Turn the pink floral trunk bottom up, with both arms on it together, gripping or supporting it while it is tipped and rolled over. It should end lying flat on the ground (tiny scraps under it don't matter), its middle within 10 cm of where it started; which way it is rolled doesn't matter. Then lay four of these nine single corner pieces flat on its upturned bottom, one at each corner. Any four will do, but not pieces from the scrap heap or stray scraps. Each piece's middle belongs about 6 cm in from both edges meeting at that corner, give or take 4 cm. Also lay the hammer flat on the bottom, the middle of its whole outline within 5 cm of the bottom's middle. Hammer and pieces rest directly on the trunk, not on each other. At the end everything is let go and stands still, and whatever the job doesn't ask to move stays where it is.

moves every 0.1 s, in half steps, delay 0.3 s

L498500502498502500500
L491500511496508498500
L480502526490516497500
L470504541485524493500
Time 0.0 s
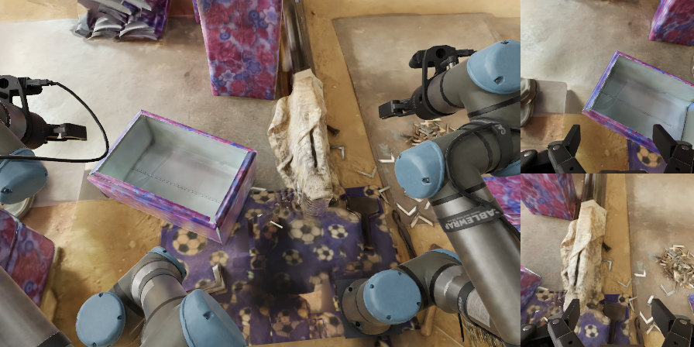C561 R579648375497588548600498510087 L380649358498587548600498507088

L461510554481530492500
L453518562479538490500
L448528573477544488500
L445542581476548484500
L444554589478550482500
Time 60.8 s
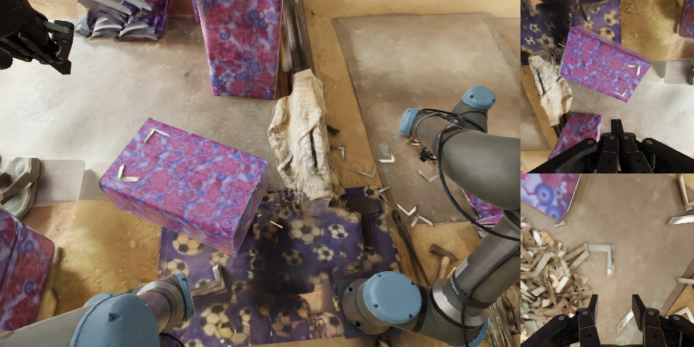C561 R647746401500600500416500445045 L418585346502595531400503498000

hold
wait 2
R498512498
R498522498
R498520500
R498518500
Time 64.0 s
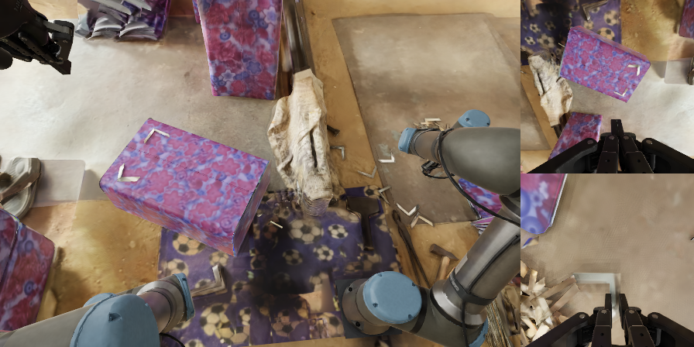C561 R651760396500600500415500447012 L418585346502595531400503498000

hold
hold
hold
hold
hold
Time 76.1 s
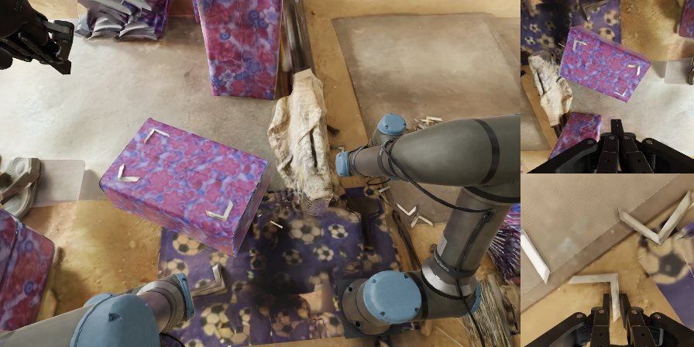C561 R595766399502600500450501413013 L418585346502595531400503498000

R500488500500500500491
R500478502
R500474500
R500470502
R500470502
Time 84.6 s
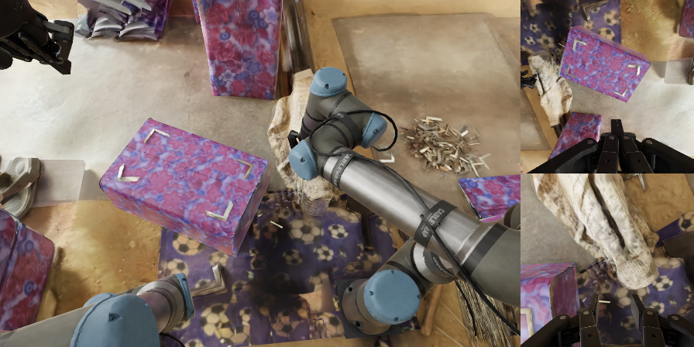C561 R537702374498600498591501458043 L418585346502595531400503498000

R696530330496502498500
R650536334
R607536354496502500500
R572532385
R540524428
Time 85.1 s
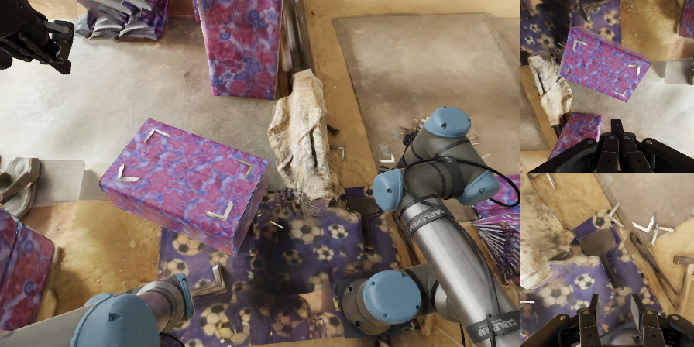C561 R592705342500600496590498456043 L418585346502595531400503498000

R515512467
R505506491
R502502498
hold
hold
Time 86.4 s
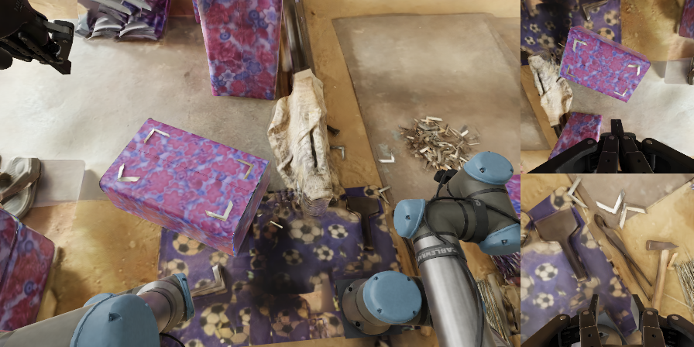C561 R611717324500600495589498455043 L418585346502595531400503498000

R590612428
R577606413504504500500
R560594406
R540576410502504500500
R523556426
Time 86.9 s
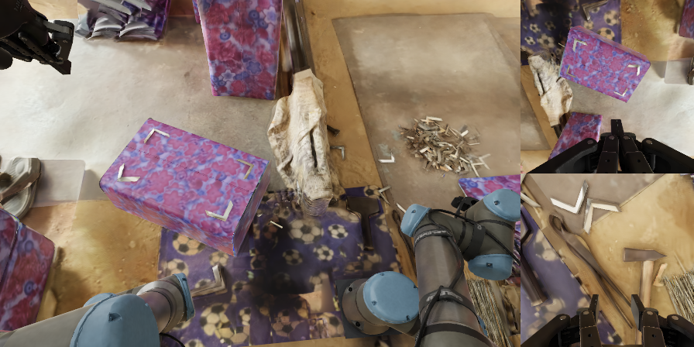C561 R629739314499600498588500453043 L418585346502595531400503498000

R512534451502502498500
R504516478
R501504494
hold
hold
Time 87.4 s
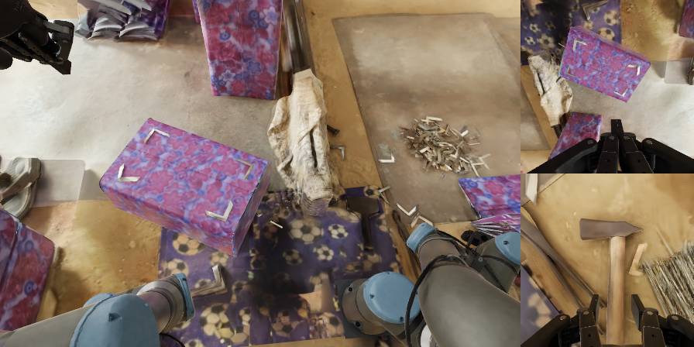C561 R637753298500600500587500451043 L418585346502595531400503498000

hold
R500510500
R500518500498502500500
R500526500
R500524500496502502500
R498526500
R498524500496502502500
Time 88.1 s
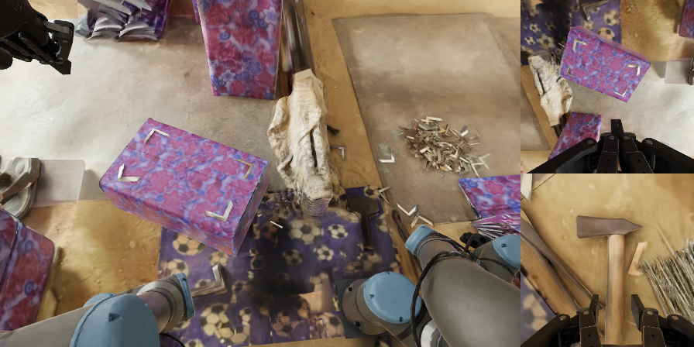C561 R637756298500600499587500450043 L418585346502595531400503498000

R500516500
R500514500
R500514500
R498512500
R498508500
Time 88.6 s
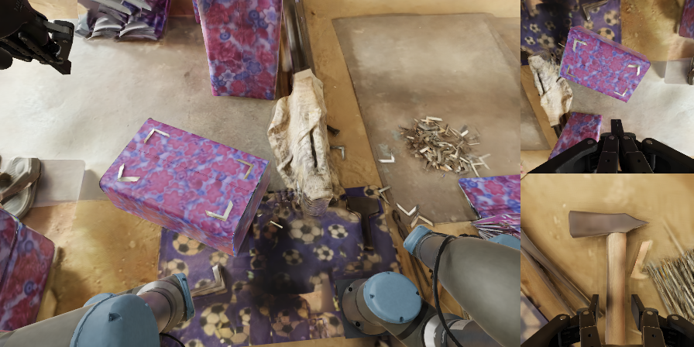C561 R637760297499600497586500449043 L418585346502595531400503498000

hold
R500502500500500500460
R500500500500500500460
R500498500500500500460
R500496500500500500474
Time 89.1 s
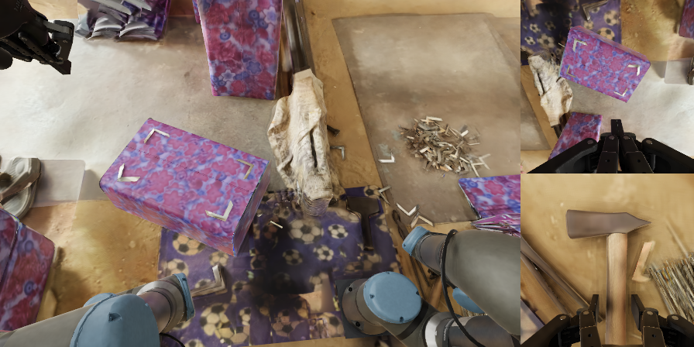C561 R637762298499600497586500449043 L418585346502595531400503498000

R500492500500500500475
R500490502500500500475
R500488502502500500475
R502486502
R502482502
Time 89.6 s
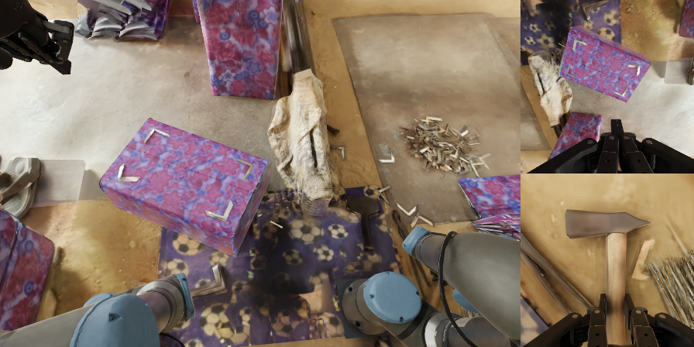C561 R637762297499600497586500449024 L418585346502595531400503498000

R502478502
R500476502
R502476502
R502486502
R502494504
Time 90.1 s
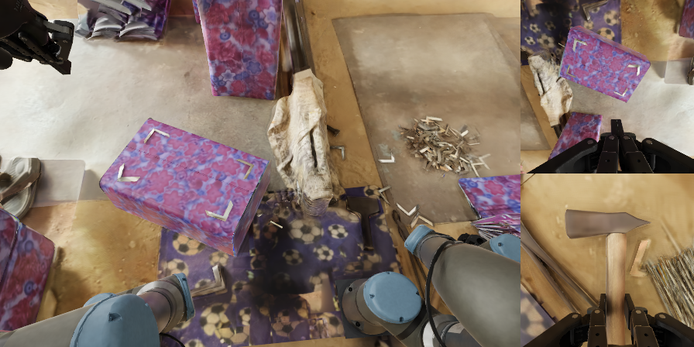C561 R637758297499600498586500449024 L418585346502595531400503498000

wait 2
R501496510500498500490
R505486538500492500490
R509472578500482500490
R507456620500474500490
R496444653500466500490
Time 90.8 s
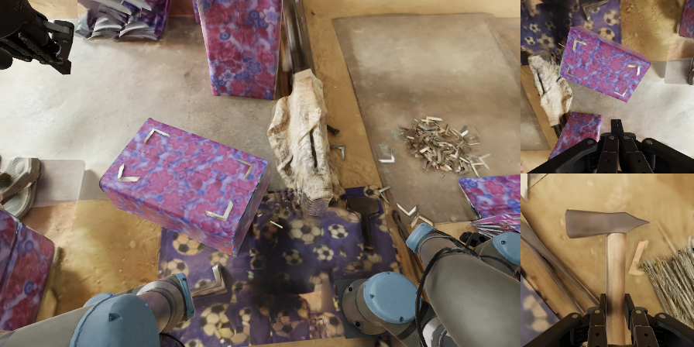C561 R637755298499600498587500450024 L418585346502595531400503498000

R474428681502460500490
R448416701502454500490
R414404710502452502490
R380394710500448502490
R347386694500448502490
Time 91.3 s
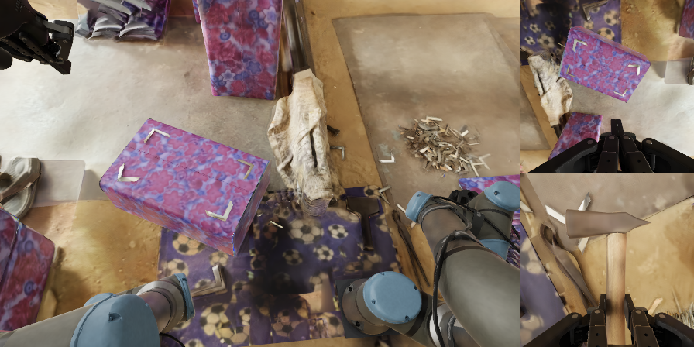C561 R635743330499600498596500473024 L418585346502595531400503498000

R319382675500446502490
R304382644502450502490
R295386613502452502490
R302392580500456502490
R318404552500460502490
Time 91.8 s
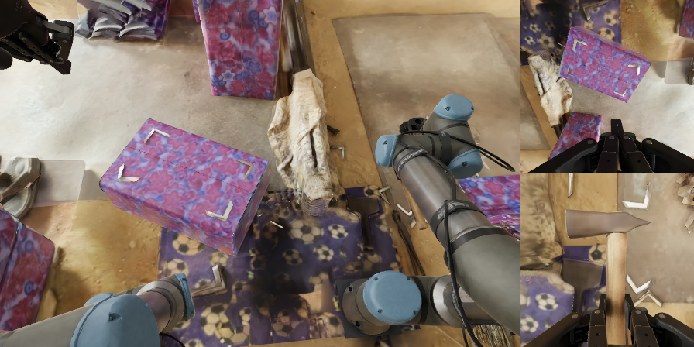C561 R603718374499600498599501514024 L418585346502595531400503498000

R346418530500468500490
R385440512500476500490
R428462506500486500490
R470484503500494500490
R492496501
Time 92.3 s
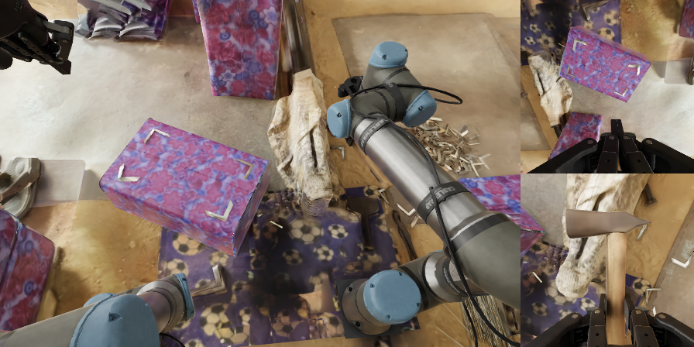C561 R563696389499600498590502544024 L418585346502595531400503498000

hold
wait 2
R475498512500496500490
R407496538500484502490
R307498565500466502490
R205506571500452502490
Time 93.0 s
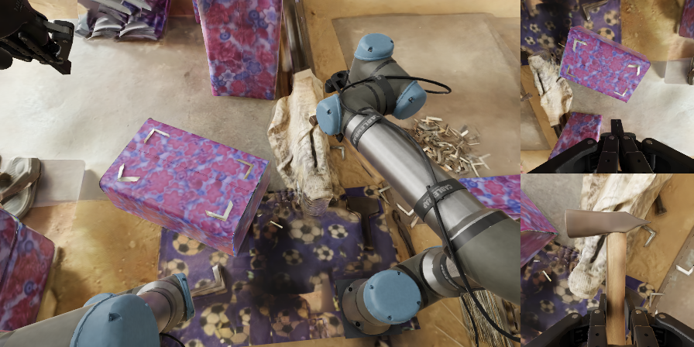C561 R556693389499600498588502548024 L418585346502595531400503498000

R285508541500466500490
R244520515498462500490
R193536479498454500490
R223532479498458502490
R246546440498462502490
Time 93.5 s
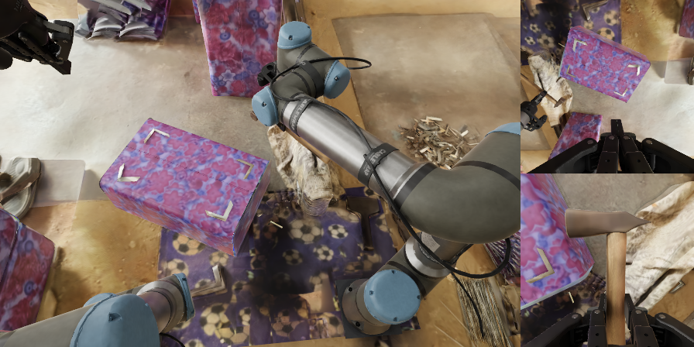C561 R510694401499600497572503569024 L418585346502595531400503498000

R243552413500462502490
R272544418500466502490
R339540424500474500490
R399528447500484500490
R413522452500486500490
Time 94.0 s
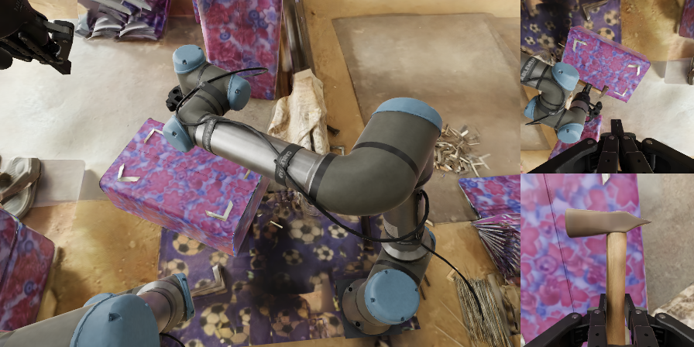C561 R447703389498600496546504588024 L418585346502595531400503498000

R483506487
hold
hold
hold
R500508500
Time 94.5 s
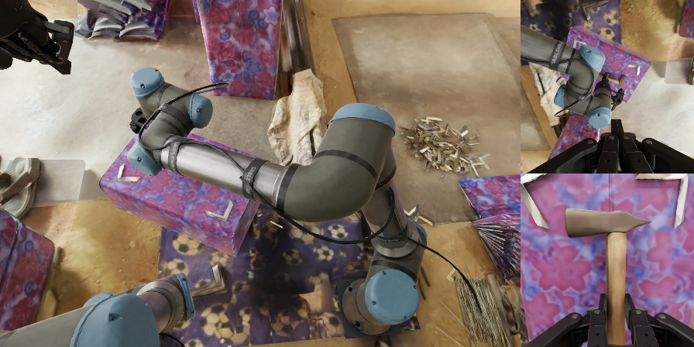C561 R429708380499600496537504593024 L418585346502595531400503498000

R500516500
R500524500
R502528500
R502522500500500500519
R502516500500500500519
R500508500500500500519
R502506500500500498512
R502500500
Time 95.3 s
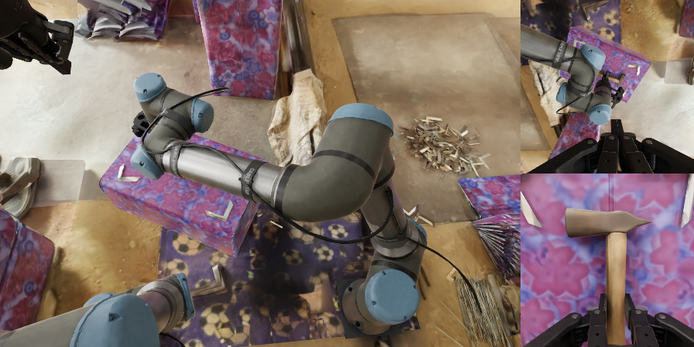C561 R429712380498600496537504593031 L418585346502595531400503498000

R502496500
R500486500
R500478500
R500470500
R500466500
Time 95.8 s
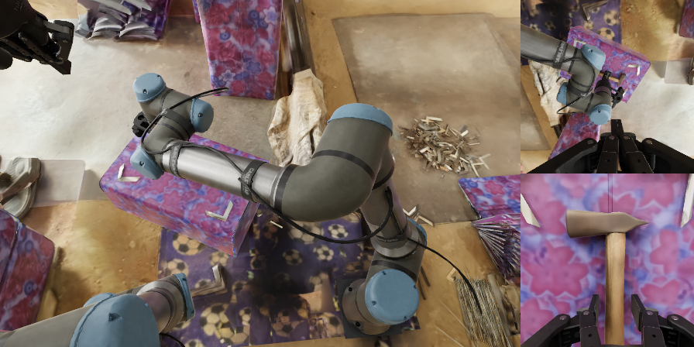C561 R429712380499600496537504593043 L418585346502595531400503498000

R500466500
R500466500
R500478498
R500490498
hold
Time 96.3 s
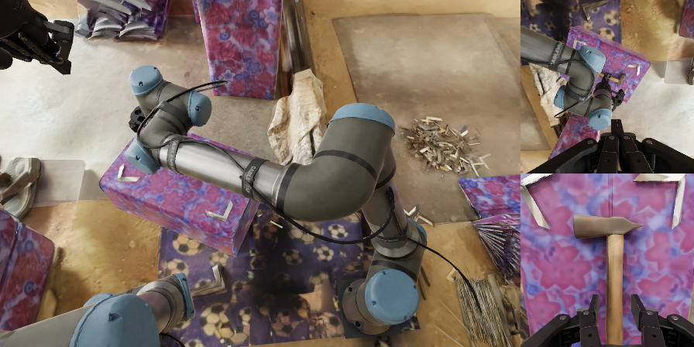C561 R429706380499600496537504593043 L418585346502595531400503498000

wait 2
R536480523500508500500
R628436579500524500500
R753382634500546500500
R702408602500536500500
R745398587500542500500
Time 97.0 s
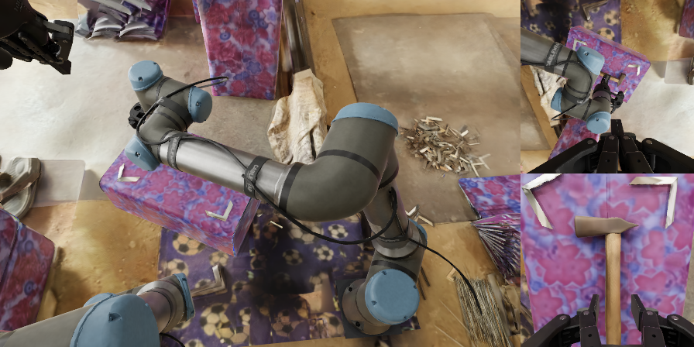C561 R433701382499600496540504592043 L418585346502595531400503498000

R783394565498548500500
R750406554500544500500
R696430517500534502500
R635456500500524500500
R614464500498520500500
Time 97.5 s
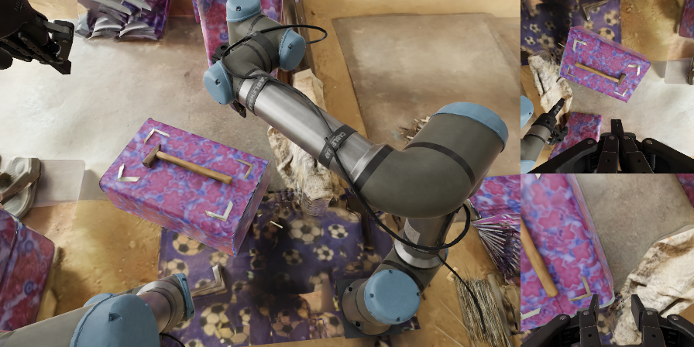C561 R491676405498600497569504572043 L418585346502595531400503498000

R526492498
hold
hold
hold
hold
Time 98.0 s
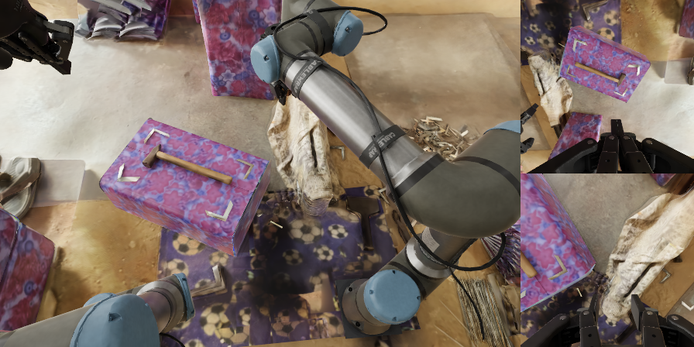C561 R514668405497600497579504561043 L418585346502595531400503498000

hold
hold
hold
hold
hold
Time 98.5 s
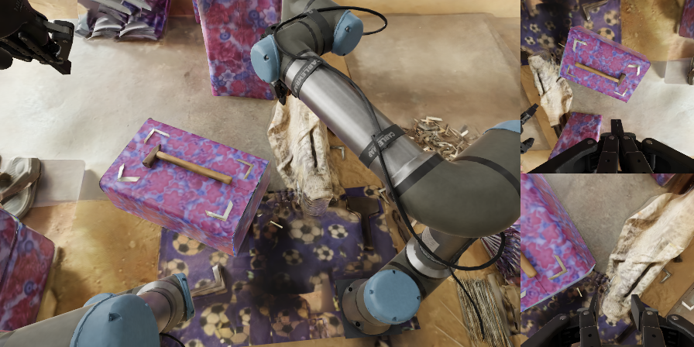C561 R514668406497600497579504561043 L418585346502595531400503498000

hold
hold
hold
hold
hold
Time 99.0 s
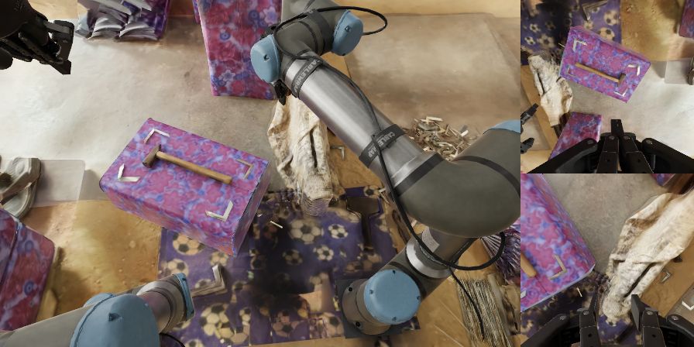C561 R514668406497600497579504561043 L418585346502595531400503498000

hold
hold
hold
hold
hold
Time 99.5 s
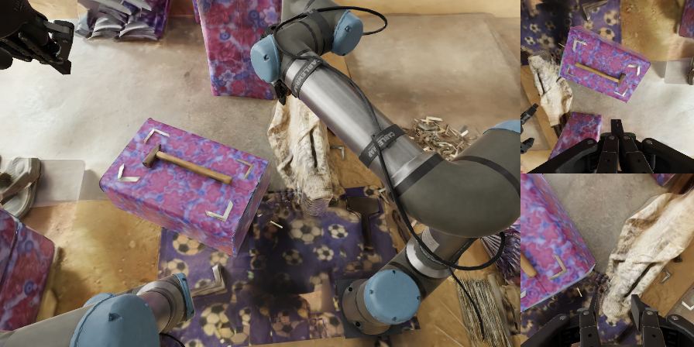C561 R514668406497600497579504561043 L418585346502595531400503498000

done
